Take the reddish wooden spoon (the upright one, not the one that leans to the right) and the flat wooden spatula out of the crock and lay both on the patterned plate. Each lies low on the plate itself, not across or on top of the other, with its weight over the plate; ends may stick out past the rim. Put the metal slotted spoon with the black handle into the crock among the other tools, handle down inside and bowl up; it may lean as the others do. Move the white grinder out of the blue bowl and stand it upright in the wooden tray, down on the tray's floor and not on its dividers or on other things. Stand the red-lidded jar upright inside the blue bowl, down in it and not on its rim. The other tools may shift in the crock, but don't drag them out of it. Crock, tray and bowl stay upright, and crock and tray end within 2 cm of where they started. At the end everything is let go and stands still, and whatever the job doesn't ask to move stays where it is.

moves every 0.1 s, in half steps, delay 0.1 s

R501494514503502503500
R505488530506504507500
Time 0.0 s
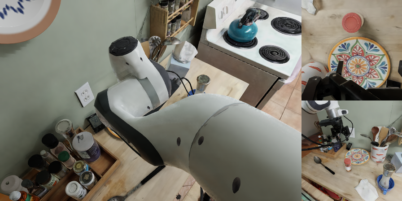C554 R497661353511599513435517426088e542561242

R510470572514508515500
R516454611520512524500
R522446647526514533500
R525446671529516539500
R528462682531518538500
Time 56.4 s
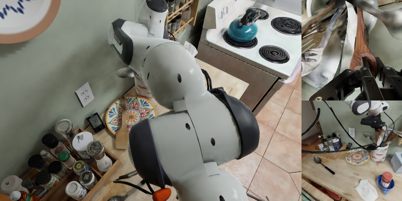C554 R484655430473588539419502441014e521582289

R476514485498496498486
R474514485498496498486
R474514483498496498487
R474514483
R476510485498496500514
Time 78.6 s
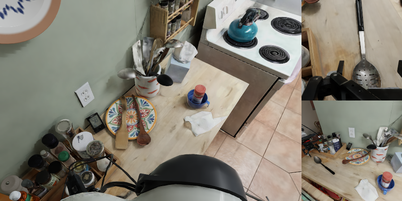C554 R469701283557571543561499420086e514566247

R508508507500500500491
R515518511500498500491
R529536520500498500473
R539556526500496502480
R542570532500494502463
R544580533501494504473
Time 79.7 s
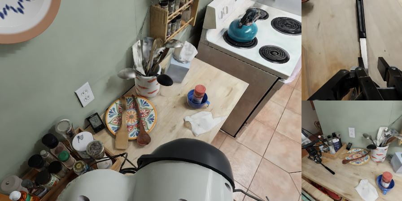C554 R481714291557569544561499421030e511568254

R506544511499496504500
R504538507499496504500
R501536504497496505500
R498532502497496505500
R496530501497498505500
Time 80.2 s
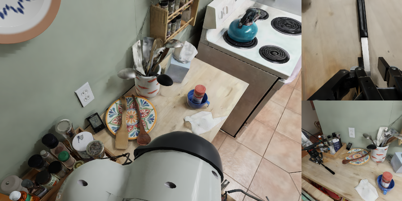C554 R482717292557569544562499421030e509570258

R497526503497498505500
R495524503497496505500
R493522504499496506500
R493520504499496506500
R494518501497498505500
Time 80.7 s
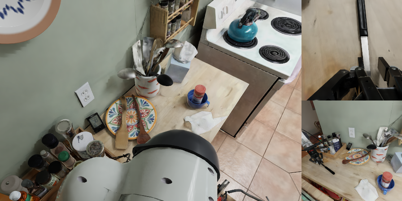C554 R483718292557569544562500421030e508571259

R494518501497496505500
R496516501
R500512500
R502506500
R500500500
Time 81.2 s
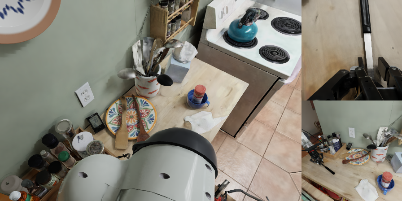C554 R482720292555570544563500422030e508571260

hold
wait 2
R500500500500500500470
R500500500500500500470
R500500500500500500473
R500500500500500500483
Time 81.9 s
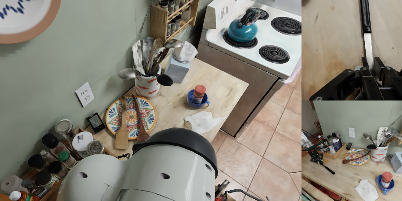C554 R482720292555570545563500422010e508571259

R500500500500500500490
R500500500500500500490
R500484500500500500490
R500468500
R498426502
R498384502
R503346514500504502490
R513322524503506505490
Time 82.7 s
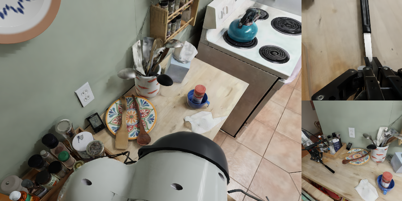C554 R479712293555572542561500421010e514568252

R532310544505516511490
R545308558506524519490
R556310570504532526490
R560314575502534528490
R560326577501538533490
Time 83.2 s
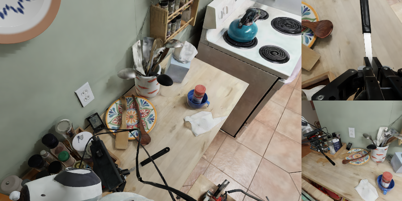C554 R483681307550578537548511413010e532562231

R554334576499538533490
R549348583498540535490
R544358589496542538490
R544376599495544540490
R542386607493544541490
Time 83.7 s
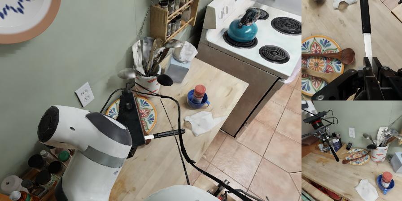C554 R494654328539587530518524405010e543563222

R541400620491546543490
R537412631491546545490
R533422642492546547490
R530428653492546549490
R525430660494546548490
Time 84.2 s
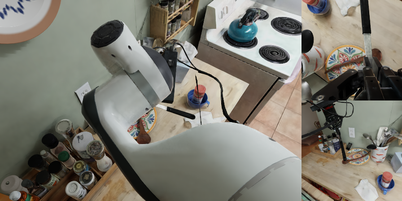C554 R507638353521595521479526406010e542562230

R522430667497544550490
R521428671497544550490
R520428674499544549490
R517428670499542549490
R513428663498540548490
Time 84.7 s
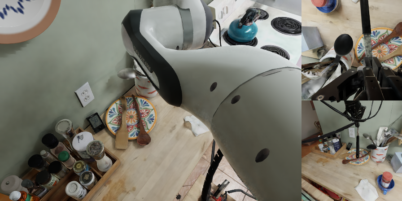C554 R519626384497598522443516419010e539562250

R504436638495534542490
R497442617494528536490
R484454583494518528490
R474462559495510522490
R466472530495502513490
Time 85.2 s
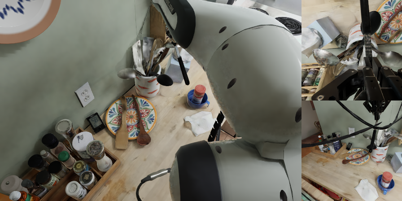C554 R526618405484595525425505434010e537567268

R462476513494498511490
R459480499494496510490
R459482493494494510490
R461484490494494510490
R463484490494494510490
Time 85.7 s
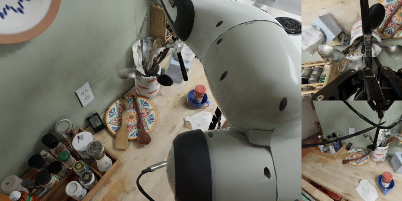C554 R525617408482595525424503435010e536569272

R470488492495494505490
R478492495497494503490
R485498499
R494502499
hold
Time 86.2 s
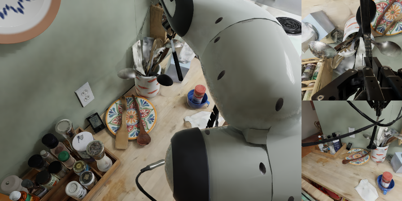C554 R521615407479595523425500433010e536569273

hold
hold
hold
hold
hold
